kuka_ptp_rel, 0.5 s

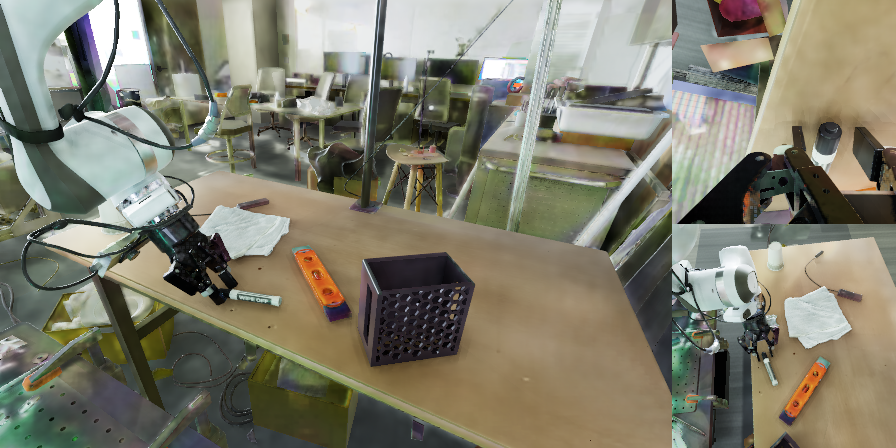R joints -20 17 38 -149 -74 132 156, 390 37 15, 17 -55 -82, 95 30 -1, 41. Camera 65 -371 401, 78 43 -45, 50 -87 2

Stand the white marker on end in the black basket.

PTP_REL {A1 -0.35, A2 -0.25, A3 0.00, A4 -0.07, A5 0.33, A6 0.58, A7 -0.59}
GRIP(0.5)
